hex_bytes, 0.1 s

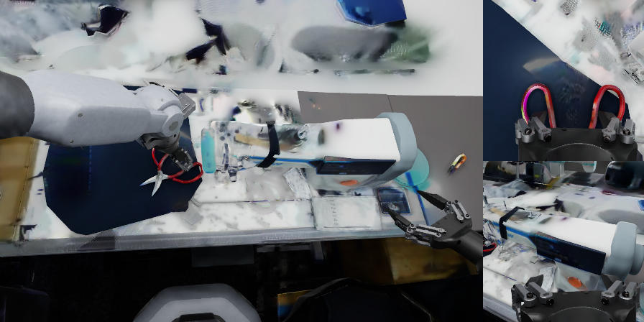R 430 582 181, -37 58 73, 89 -2 46, 90. L -75 807 339, 7 99 8, 78 0 -62, 80. Camera 829, 13 91 40, 99 -14 0

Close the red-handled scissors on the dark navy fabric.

8008008008008008000008008008007FF7FF7F793E
